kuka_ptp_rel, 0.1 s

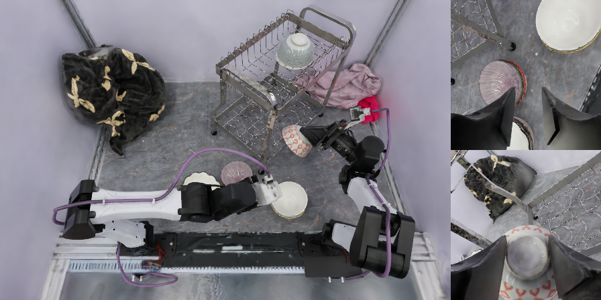R joints -15 66 24 48 -54 45, 320 -233 233, 77 64 7, 53 -56 -63, 51. L joints -83 77 61 -24 -25 6, 122 -44 192, 51 -64 -58, -86 -37 -35, 31. Camera -170 9 954, 50 3 -87, 1 -100 -3

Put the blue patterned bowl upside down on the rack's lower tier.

R: PTP_REL {A1 0.50, A2 3.62, A3 1.57, A4 2.39, A5 0.50, A6 -1.65}
R: GRIP(10.2)
L: PTP_REL {A1 1.16, A2 1.37, A3 2.18, A4 -2.66, A5 1.56, A6 0.31}
L: GRIP(32.2)
